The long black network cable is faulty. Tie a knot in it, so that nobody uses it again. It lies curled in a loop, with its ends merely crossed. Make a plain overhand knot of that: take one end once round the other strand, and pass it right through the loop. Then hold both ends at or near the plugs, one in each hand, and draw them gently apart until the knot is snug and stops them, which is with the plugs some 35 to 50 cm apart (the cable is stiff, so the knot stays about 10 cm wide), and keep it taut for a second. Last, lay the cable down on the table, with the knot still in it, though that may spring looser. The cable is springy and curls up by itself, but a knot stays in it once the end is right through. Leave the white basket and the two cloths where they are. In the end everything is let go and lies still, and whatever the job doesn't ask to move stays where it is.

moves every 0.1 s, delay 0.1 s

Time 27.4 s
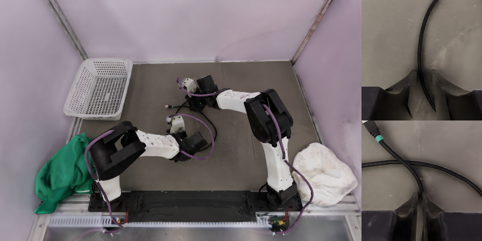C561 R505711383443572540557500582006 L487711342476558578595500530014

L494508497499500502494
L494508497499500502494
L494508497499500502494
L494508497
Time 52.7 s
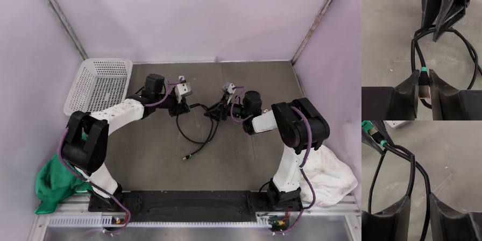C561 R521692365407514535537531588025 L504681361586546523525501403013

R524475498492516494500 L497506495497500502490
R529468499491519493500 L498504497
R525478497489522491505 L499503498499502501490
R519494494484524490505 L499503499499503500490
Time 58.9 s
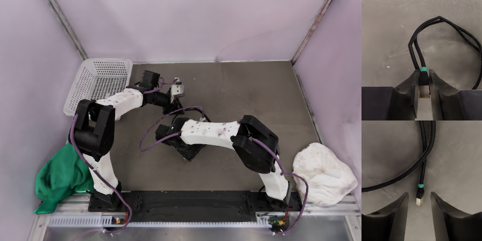C561 R504708321528592527570500428032 L498688363588548502504498400013

R501517491
R503516490497500499500
R504515490496500499500
R504514491497500499500
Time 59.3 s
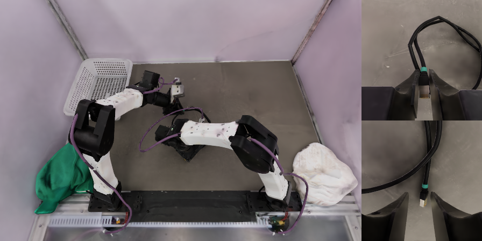C561 R502710321527592528570501428032 L498688363588548502504498400013

R504512491497500499500
R505511490497500499500
R505510490496500499467
R505509490496500499467
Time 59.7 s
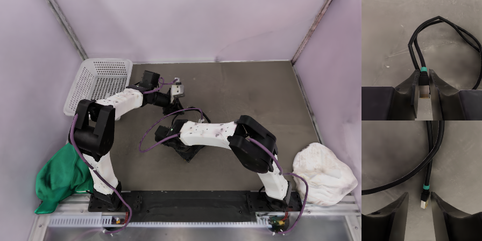C561 R502711321527592528570501428026 L498688363588548502504498400013

R505509490496500499480
R505509490496500499488
R505509490497500499488
R505508490497500499488
R505508490497500499490
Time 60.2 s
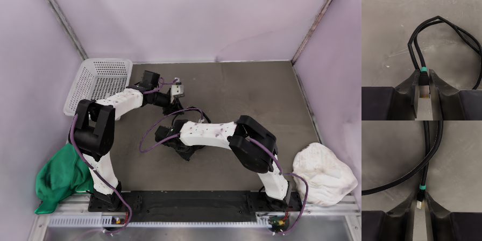C561 R502711321527592528570502428013 L498688363588548502504498400013

R505508491496500499490
R505508491496500499490
R505508491496500499490
R505508490496500499490
R505508490496500499490
R505508491496500499490
R505508491496500499490
R505508490496500499490
R505508490496500499490
R505508491496500499490
R505508491496500499490
R505508490496500499490
R505499492496497499490
R505491493496494500490 L500500499501500500490
R505485493496490500490
R505480494497488500490 L500500498502500500490
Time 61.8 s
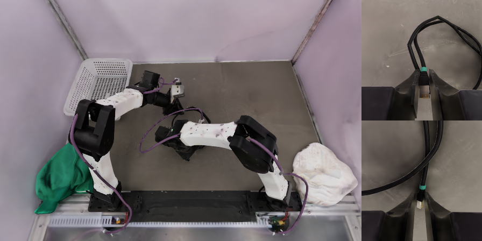C561 R502711321526592528570502429013 L498689362588548502504497400013

R508478494497483502490 L500498499504500500490
R509476496499479504490 L500498499506500500490
R513477496500476506490 L500498498508500499490
R513478498501474507490 L500498498509500499490
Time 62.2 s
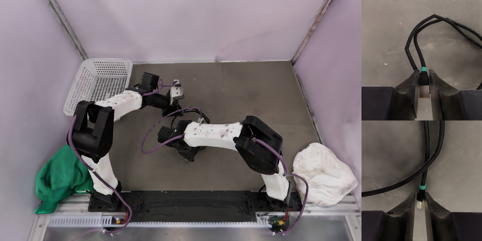C561 R506708319524593529580498440013 L497689361587549504505499400013

R516481500501474508490 L499497498509500499490
R518483501501473509490 L499496499510500499490
R520484503501473509490 L499496500510500499490
R521485503501473509490 L499497499510501499490
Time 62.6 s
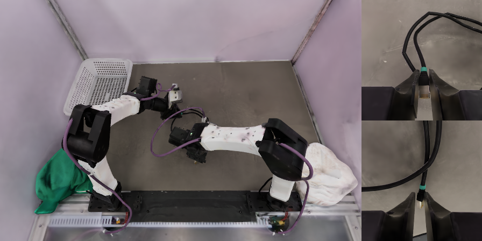C561 R514706316515594532592500460013 L495690359587548507506504400013

R520486503502472509490 L500497500511501499490
R520487503502472509490 L500498499511501499490
R519488505502471509490 L499498499512500499490
R518487507502470509490 L499497501512500499490
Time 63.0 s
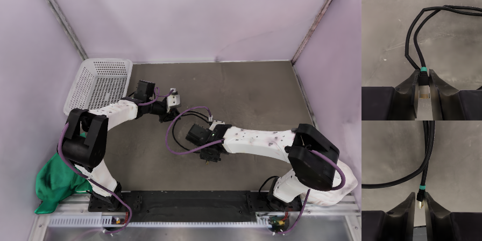C561 R524704315503594533598503482013 L494690357587548510506510401013

R517488509502469509490 L500497501513500499490
R518489510503468509490 L500497502513500499490
R519490511503467509490 L500497501513500499490
R520490511503466509490 L500497501514500499490
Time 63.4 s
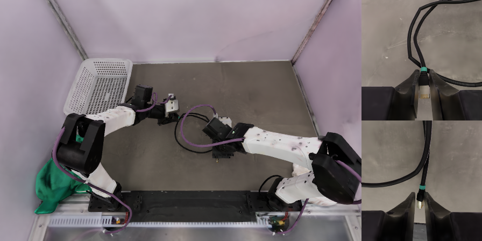C561 R533702317490594532600508505013 L492691355587546515507517402013

R521490512503466509490 L501496502514500499490
R521491512503465509490 L501497502514500499490
R521492512503465509490 L502496502514500499490
R521492512504464509490 L502497502514500499490
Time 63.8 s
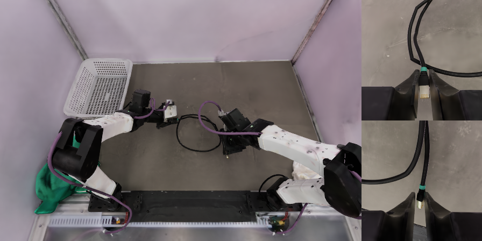C561 R542701321478594527595514529013 L491691353587545519508525404013

R521492511504464509490 L502497501515500500490
R521492510504464509490 L502497501515500500490
R521492511503465508490 L501497501515500500490
R520492514503466508490 L501497502515499499490
